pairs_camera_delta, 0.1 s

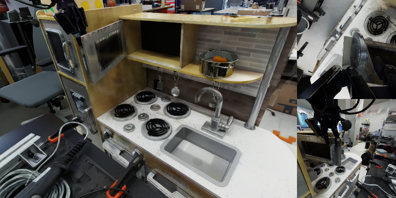R -208 -187 536, 26 83 50, 7 -53 84, 32. Camera 509, -5 -84 -54

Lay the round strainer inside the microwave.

position x=+28 y=-45 z=-23 rotation rx=-0.5 ry=-11.7 rz=-3.7 grip=-1
